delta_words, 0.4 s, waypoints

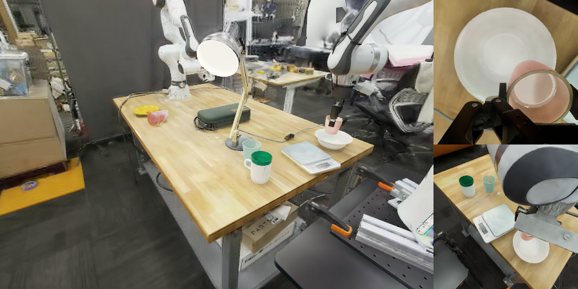R 503 380 864, -1 100 0, -58 -1 -81, 66. Camera 508, -1 49 87, 100 2 0

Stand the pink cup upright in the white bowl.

R right 25 down 49 away 19 ccw 1 tipright 1 close 39
